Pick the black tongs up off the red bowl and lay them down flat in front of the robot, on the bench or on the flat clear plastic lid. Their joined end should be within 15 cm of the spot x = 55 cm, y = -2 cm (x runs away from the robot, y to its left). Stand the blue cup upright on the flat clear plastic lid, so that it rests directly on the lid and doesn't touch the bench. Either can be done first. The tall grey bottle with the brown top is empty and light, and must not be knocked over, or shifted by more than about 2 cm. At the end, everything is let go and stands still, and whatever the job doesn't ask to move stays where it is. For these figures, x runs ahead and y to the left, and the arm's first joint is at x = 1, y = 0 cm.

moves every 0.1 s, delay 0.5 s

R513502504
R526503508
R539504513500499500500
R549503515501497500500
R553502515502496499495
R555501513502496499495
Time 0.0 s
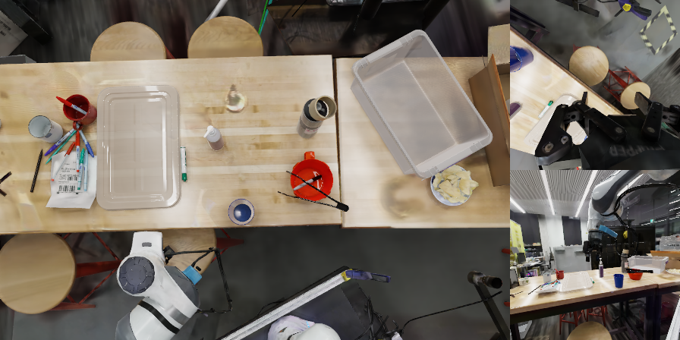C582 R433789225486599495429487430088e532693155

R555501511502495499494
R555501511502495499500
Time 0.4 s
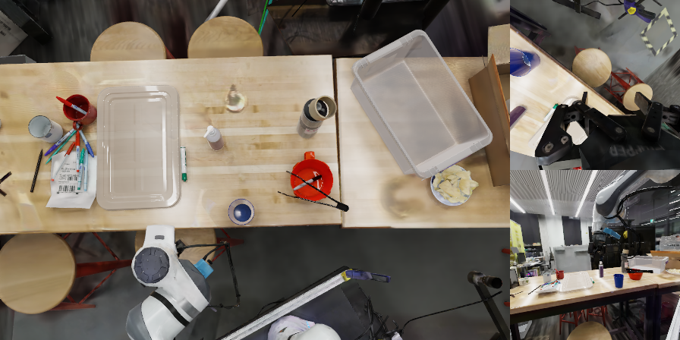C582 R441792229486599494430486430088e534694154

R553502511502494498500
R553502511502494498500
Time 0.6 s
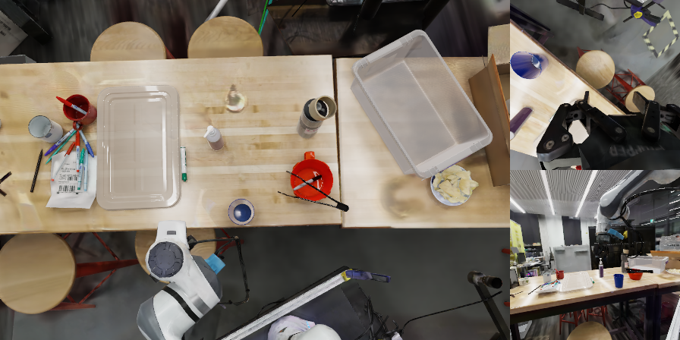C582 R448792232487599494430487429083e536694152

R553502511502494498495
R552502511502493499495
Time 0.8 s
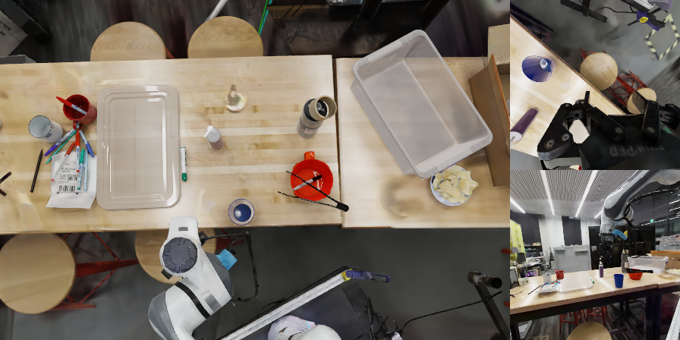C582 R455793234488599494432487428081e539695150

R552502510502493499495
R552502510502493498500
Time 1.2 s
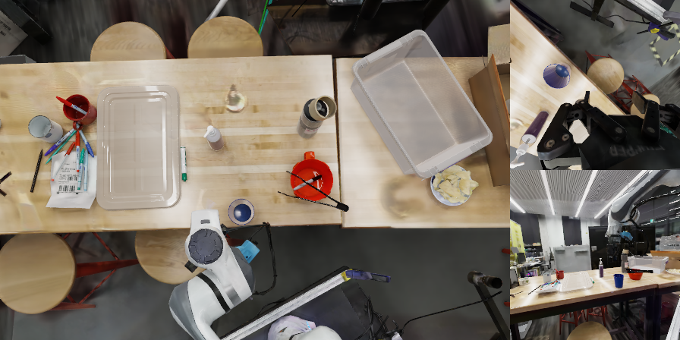C582 R467795238489599495435489425081e542696147

R551502511502493498500
R551502511502493498500
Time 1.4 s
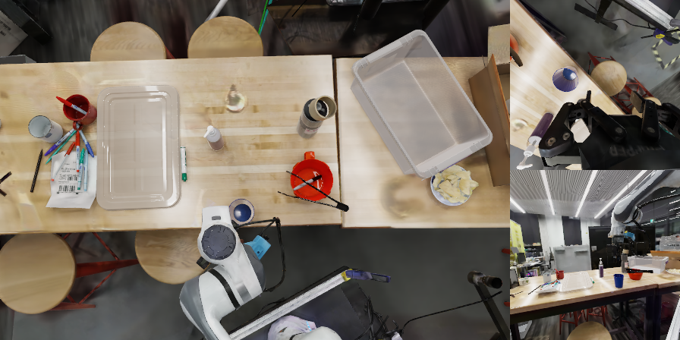C582 R476795240491599495437490423076e543696146

R550503511502493498494
R550503510502493498494
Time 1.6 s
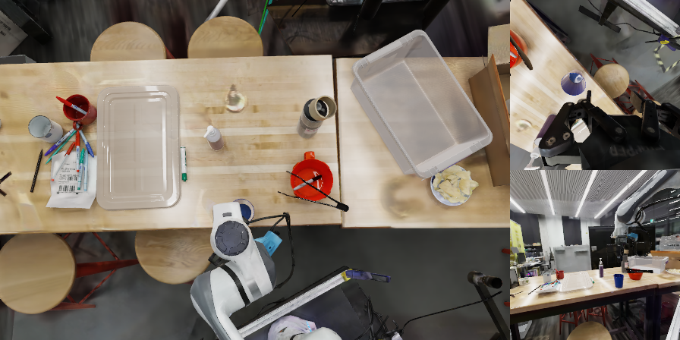C582 R483796243492600495439491421075e544697144

R550503510502493498494
R550503511502493499500
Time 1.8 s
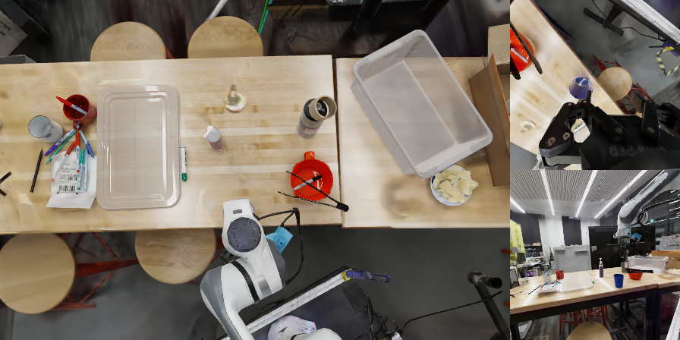C582 R490797245493600496441492419075e545697143

R549503512502493499500
R549503513502493499500
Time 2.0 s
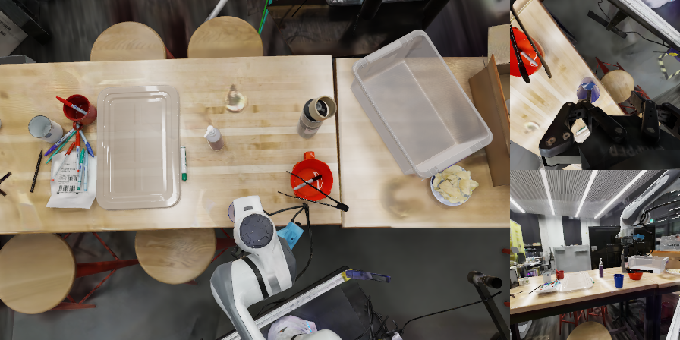C582 R497798247494600496443493418075e545698143

R549503515502493498500
R549503517502494498500
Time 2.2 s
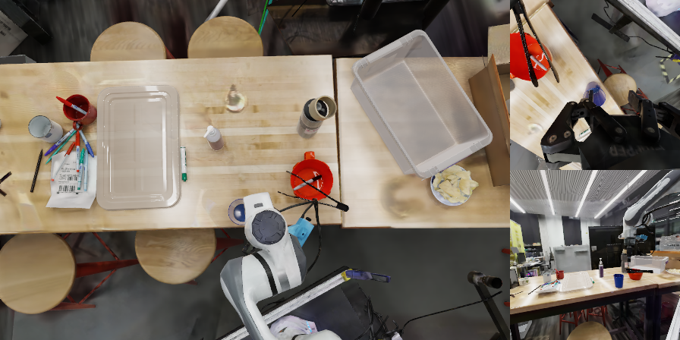C582 R504799249495600497446494416069e545698142

R549503520503494498495
R549503522503494498495
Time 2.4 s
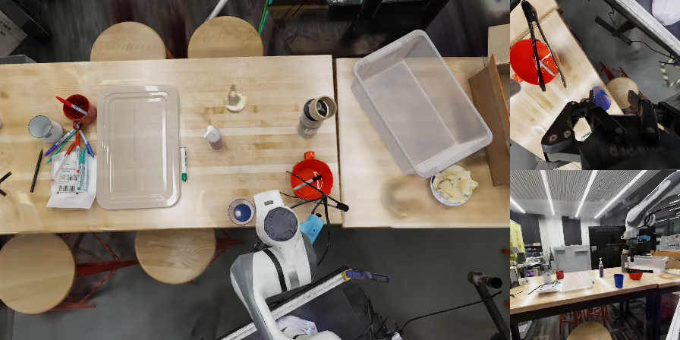C582 R511799250496600497448495415068e546698142

R550504523502494498494
R550504523502495497500
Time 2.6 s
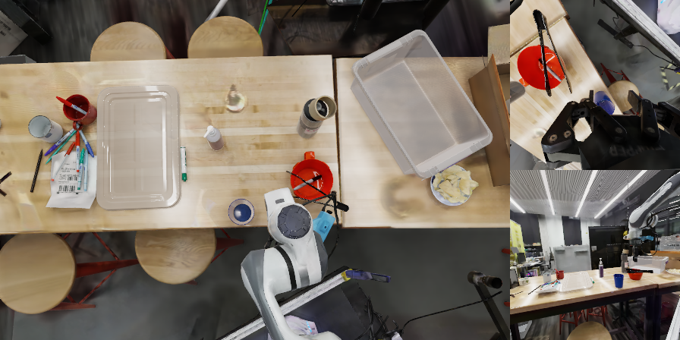C582 R518800251496600497451495413068e546698142

R551505523502495497500
R552505523502496497500
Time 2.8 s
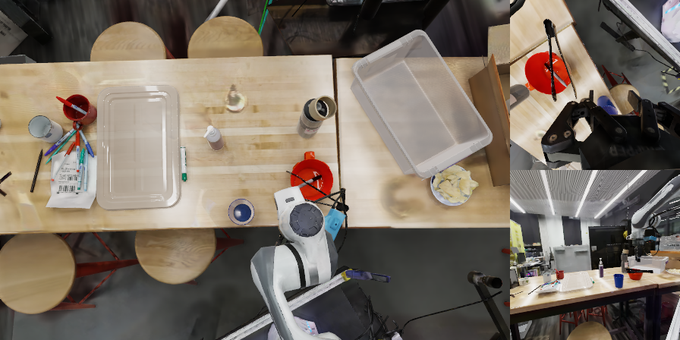C582 R523801252497600497452496412068e546698142

R552507523501496497500
R552508522501496498500
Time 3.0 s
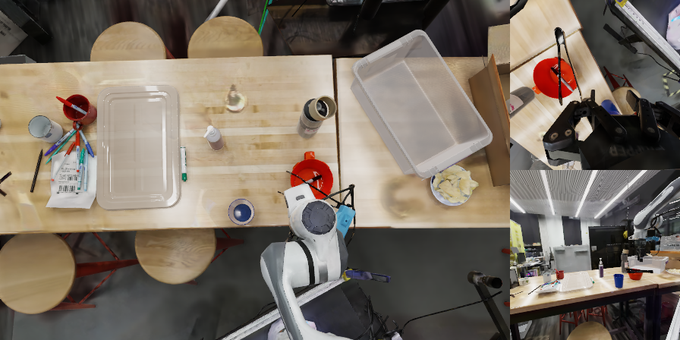C582 R532801255497600498455497411063e546698143

R551513522501497498500
R549516521501498498500
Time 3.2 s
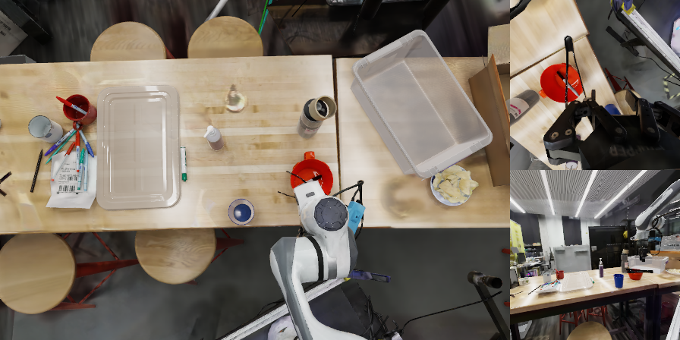C582 R537802256497600498456497410061e546698144

R537513517
R530516515
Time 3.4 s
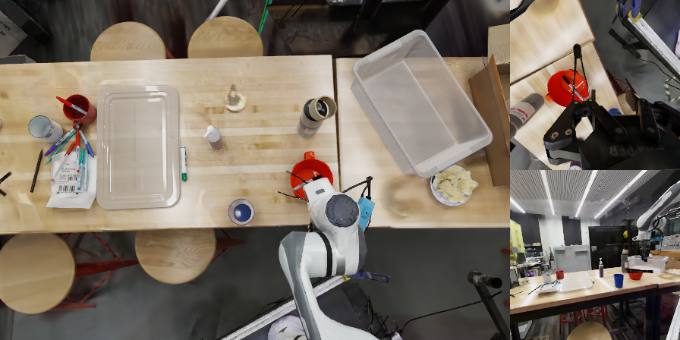C582 R545803259498600499458498409061e546697147

R523516515
R519517514
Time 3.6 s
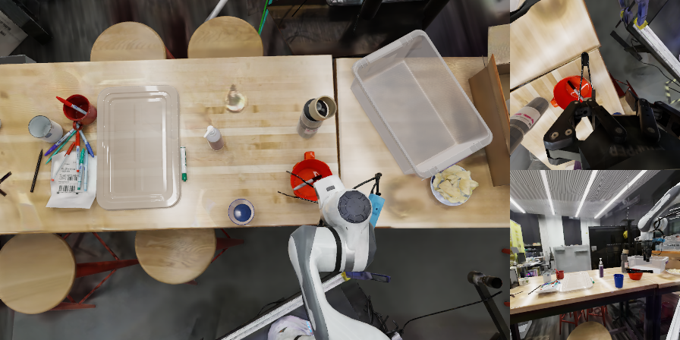C582 R551804261498600499459498409061e545696150

R515515513
R510514512
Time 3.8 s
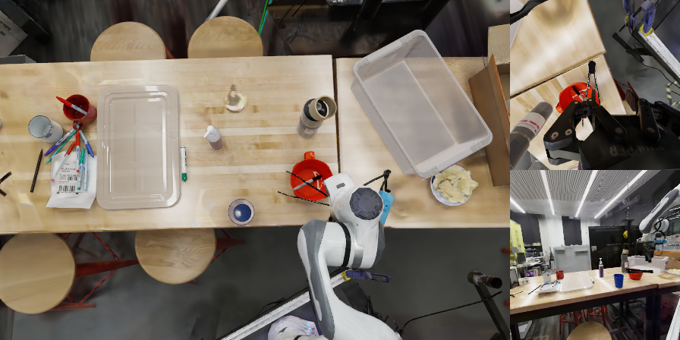C582 R558807263498600499460499408061e545695154

R506512511
R504511510
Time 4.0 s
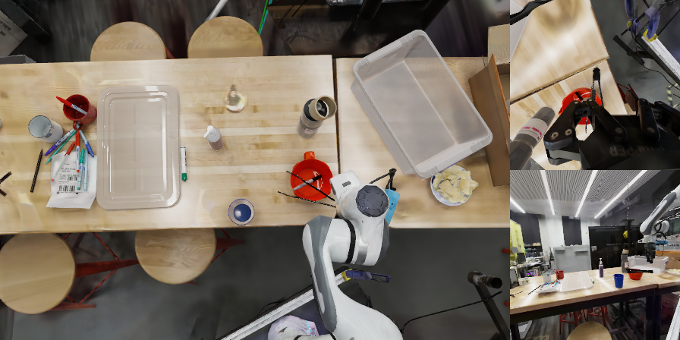C582 R562809264500600499460499408061e544695157

R503510510
R502509509
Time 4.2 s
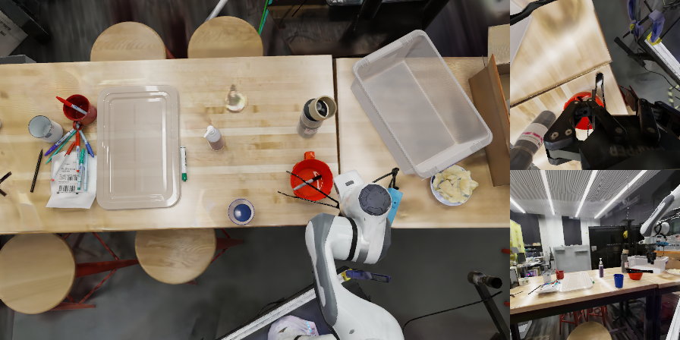C582 R565812265500600499460499408061e543694160

R502509508
R501509508
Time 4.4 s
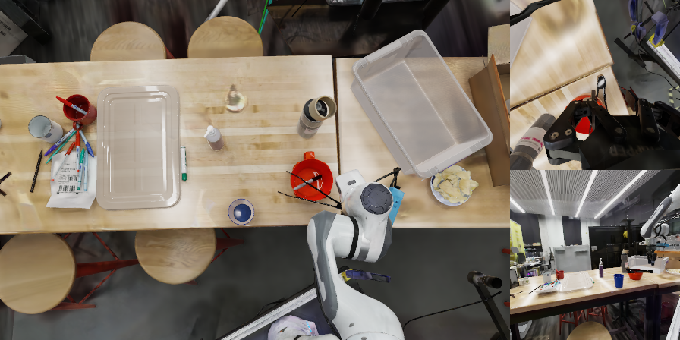C582 R566814265501600498460499408061e543694162

R501506507
R500504507
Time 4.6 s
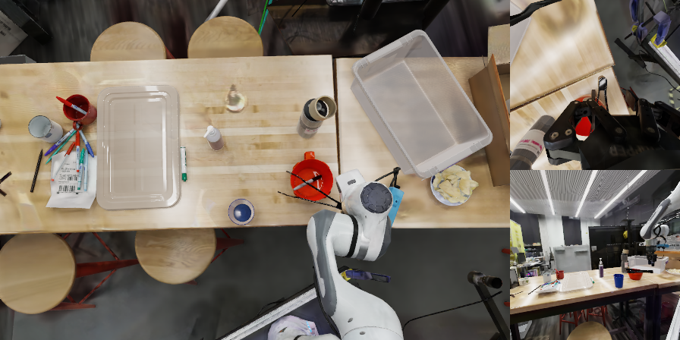C582 R567815265501600498460499408061e542694164

R499502506
R499501507
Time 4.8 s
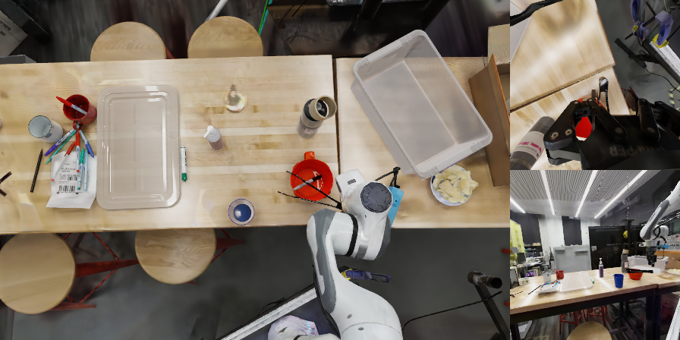C582 R567817266501600498460499408061e542694166

R499500506
R499500506
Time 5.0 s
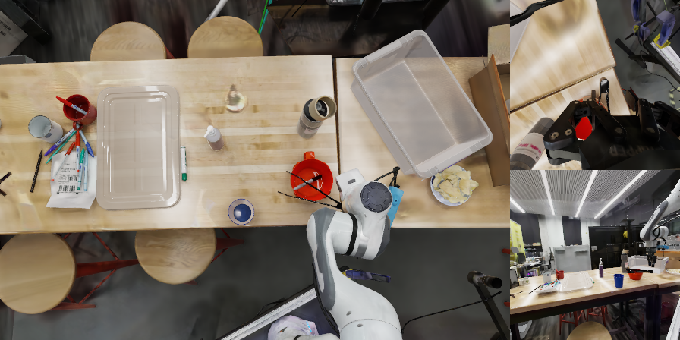C582 R568818266501600498460498408061e541694167

R500500505
R500500504
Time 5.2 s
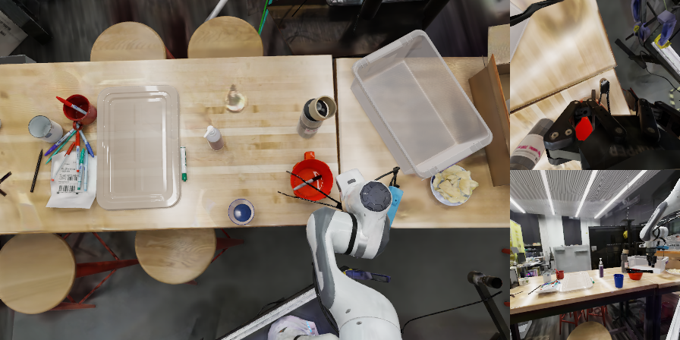C582 R568819266501600498460498408061e541694168

R500500502
hold
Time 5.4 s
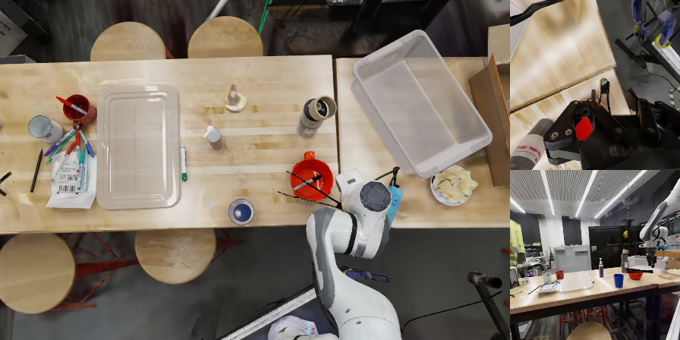C582 R568819266501600498460498408061e541694168

hold
hold
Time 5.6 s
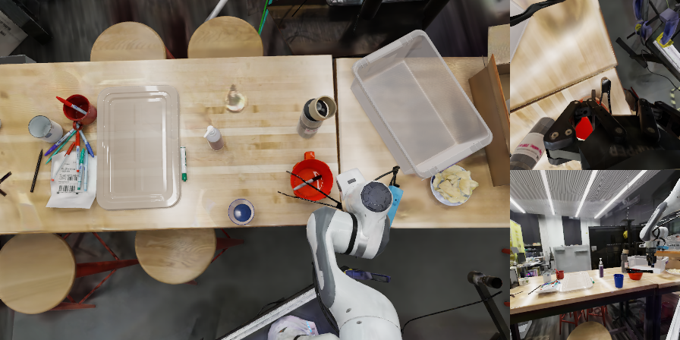C582 R568819267500600499460499408061e541694168

R498510502
R496521504
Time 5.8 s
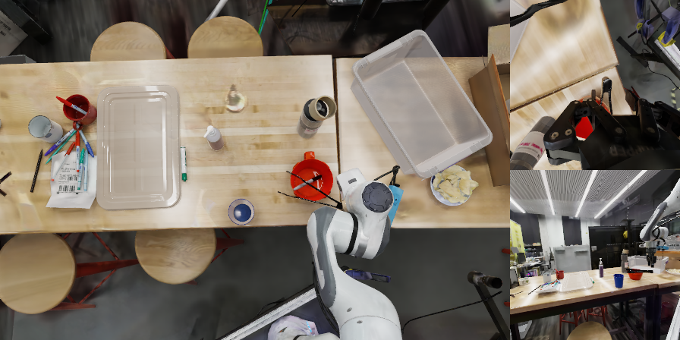C582 R567819267500600500461500408061e541694168

R496528503
R497532501
R498528499
R499522498
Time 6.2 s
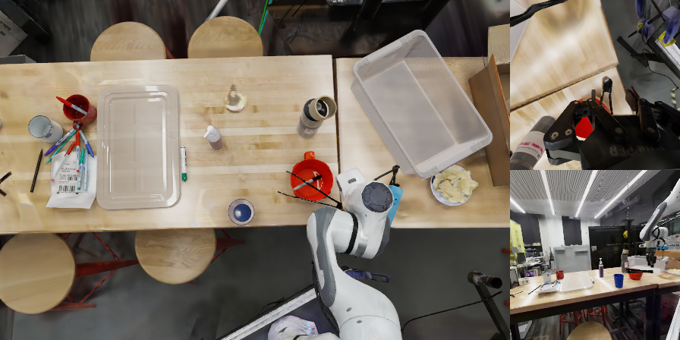C582 R567819268499600500461500408061e541694169

R499513497499500499460
R499507497500500500460
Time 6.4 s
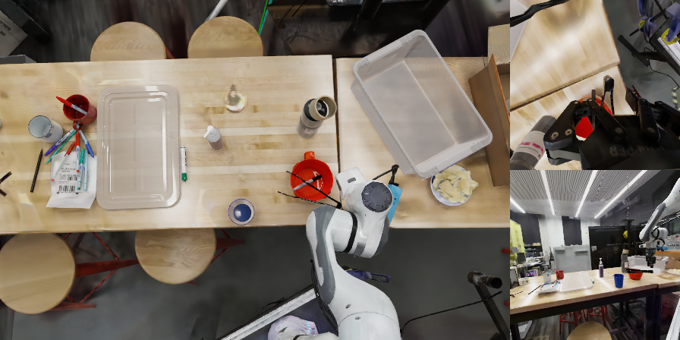C582 R567821269499600501461500408061e541694171

R498503497500500500460
R498502497501500501460
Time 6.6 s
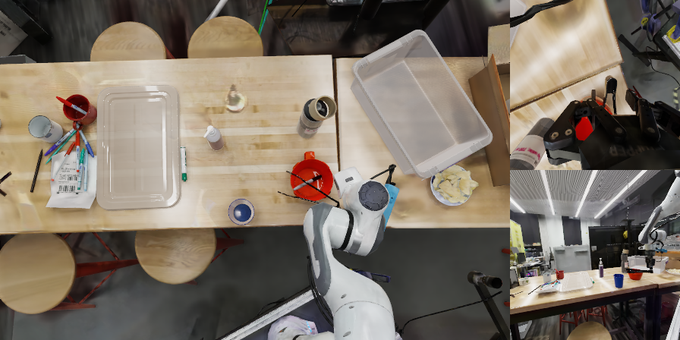C582 R566825269499600500461500408061e539694175

R498501496500500501462
R497501496500500501472
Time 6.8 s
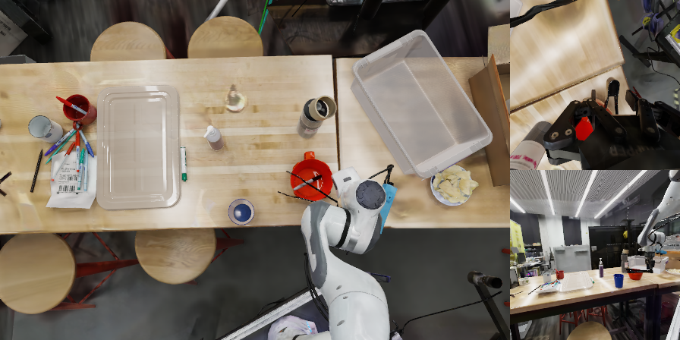C582 R566828270500600500461500408060e537694178

R497501496500500501478
R497501496500500501478
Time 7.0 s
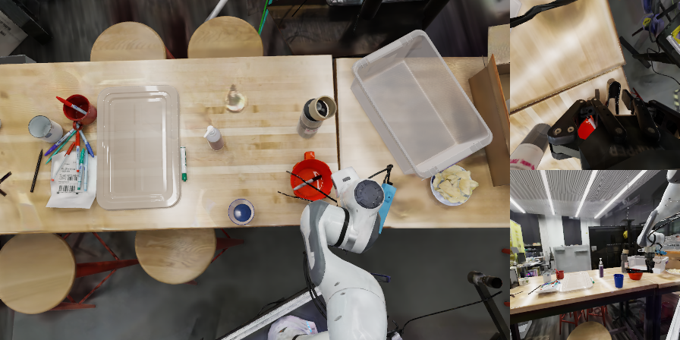C582 R567829270501600499461500408043e537694179

R497501496500500501478
R497501497
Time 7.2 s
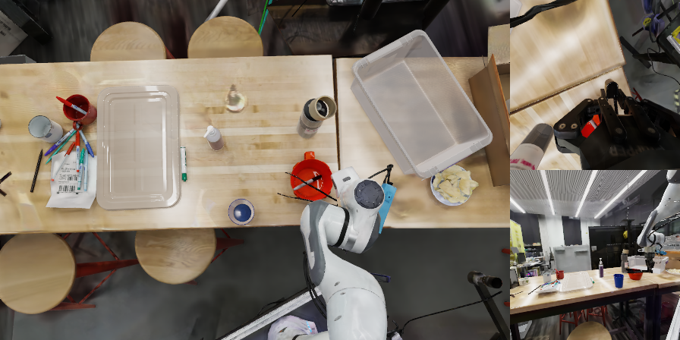C582 R567829270501600499461500408025e536694179

R497501497
R497501498
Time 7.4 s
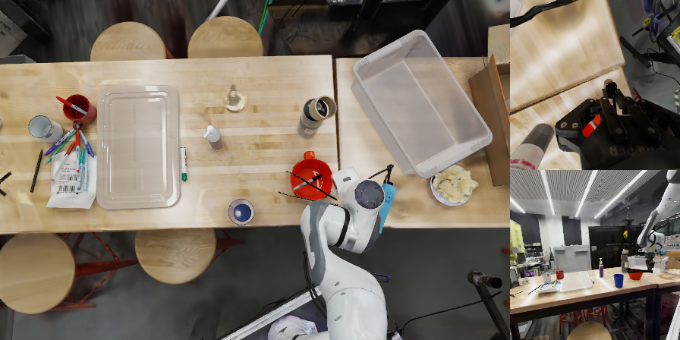C582 R567829270501600499461500408022e537694179

R498500498
R499491499
R500482500
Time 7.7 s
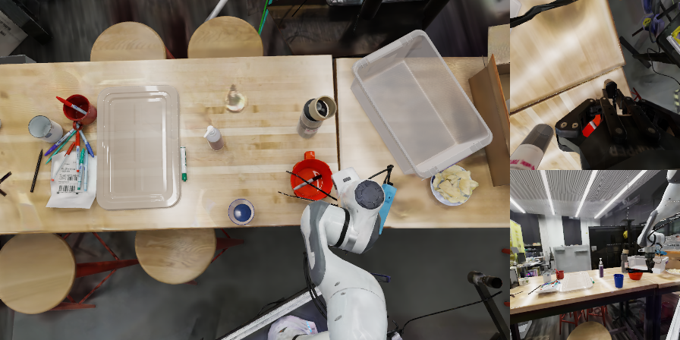C582 R567830269501600499460500408022e537694179

R500466501
R502451500
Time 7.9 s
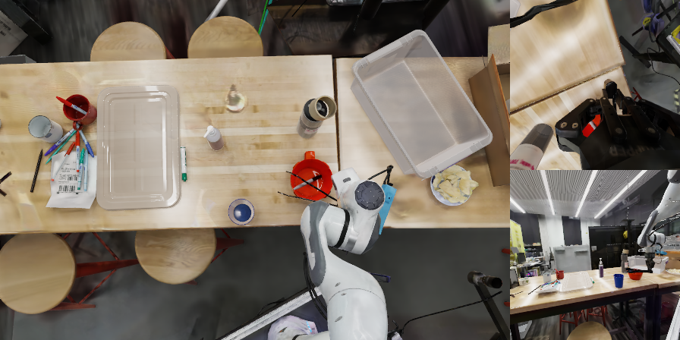C582 R567830269500600500460500408022e537694179

R504456501
R507465501
